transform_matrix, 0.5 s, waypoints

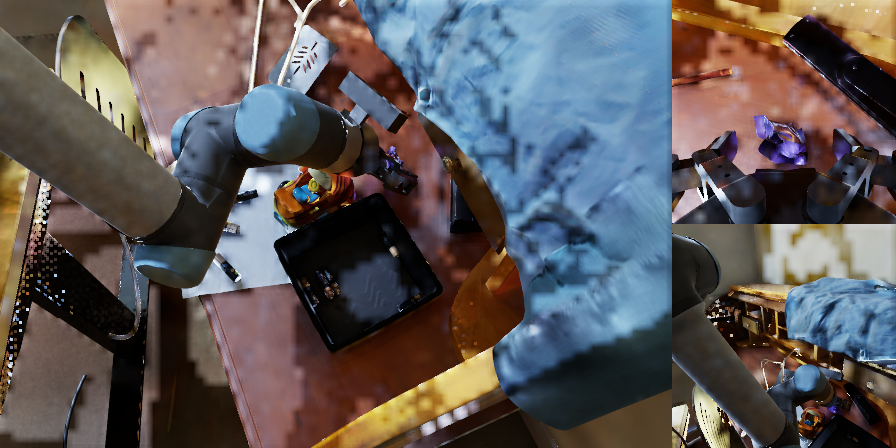R 691 30 38, 54 31 -78, 57 -82 6, 85. Camera 574 -409 704, 4 46 -89, 100 -8 0
matrix: 0.622 0.568 0.539 0.691 0.479 -0.821 0.312 0.030 0.619 0.064 -0.783 0.038; gripper: 0.085

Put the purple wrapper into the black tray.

matrix: 0.617 0.575 0.538 0.700 0.480 -0.816 0.322 0.038 0.624 0.060 -0.779 0.023; gripper: 0.045
